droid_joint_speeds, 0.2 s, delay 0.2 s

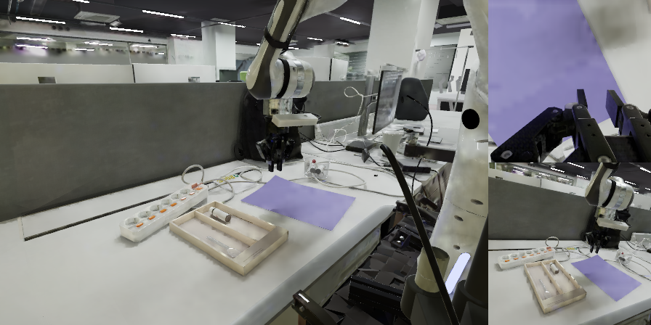R joints 15 18 -25 -133 18 146 -7, 502 -92 135, -5 4 -100, 31 95 2, 28. Camera -6 516 407, 70 -65 -31, -68 -73 0

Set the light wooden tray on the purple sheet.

[0.32, 0.00, 0.26, -0.15, -0.05, 0.22, 0.11, 0.69]
